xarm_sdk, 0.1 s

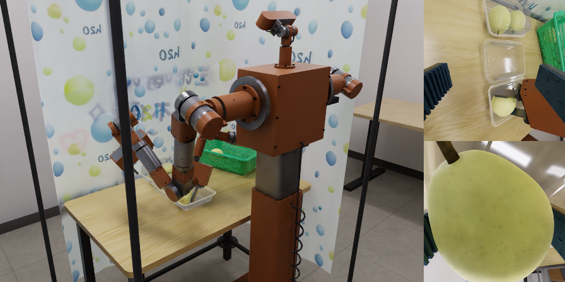R 366 165 46, 0 40 -92, -87 -45 -19, 75. L 472 291 194, 35 -56 -75, -11 -82 56, 80. Camera -779 960 802, 72 -60 -34, -64 -77 0
right.set_servo_cartesian([365.6, 164.9, 46.0, -168.1, 20.4, -58.4])
right.set_gripper_position(727)
left.set_servo_cartesian([471.9, 291.4, 193.8, 143.2, -20.5, 7.2])
left.set_gripper_position(776)

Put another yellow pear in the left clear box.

right.set_servo_cartesian([366.8, 162.6, 34.2, -168.2, 20.4, -58.5])
right.set_gripper_position(621)
left.set_servo_cartesian([471.8, 291.3, 193.8, 143.2, -20.5, 7.2])
left.set_gripper_position(769)
